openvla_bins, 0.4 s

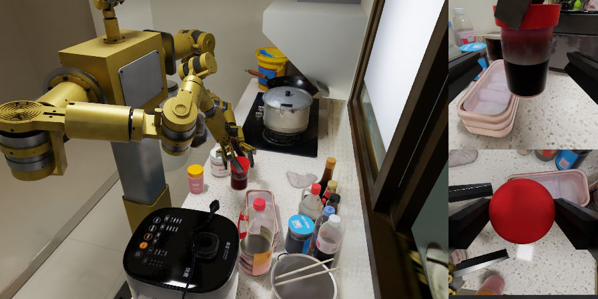R 62 52 1064, 47 76 44, -14 56 -82, 70. L 57 71 1114, 11 70 -71, -99 7 -9, 91. Camera 873, 0 -83 -56

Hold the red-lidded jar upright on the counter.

128 128 128 128 128 128 82 128 140 116 128 128 128 254
